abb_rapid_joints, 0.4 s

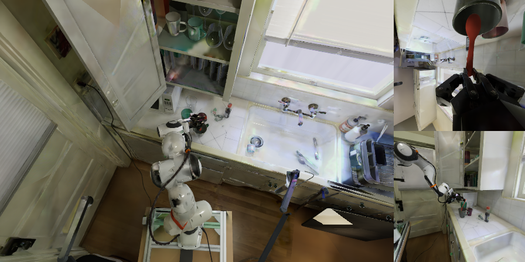R joints 23 16 -14 -123 -90 118 136, 641 -94 220, 45 -84 -30, 88 48 1, 22. Camera -95 -33 1493, 45 -1 -89, 0 -100 1
MoveAbsJ [23.4,16.4,-14.1,-122.7,-89.6,118.0,136.2], vmax, fine, tool0;
g_MoveTo 22.4;

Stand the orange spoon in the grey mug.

MoveAbsJ [23.2,24.9,-13.9,-120.2,-91.0,118.4,142.0], vmax, fine, tool0;
g_MoveTo 0.4;
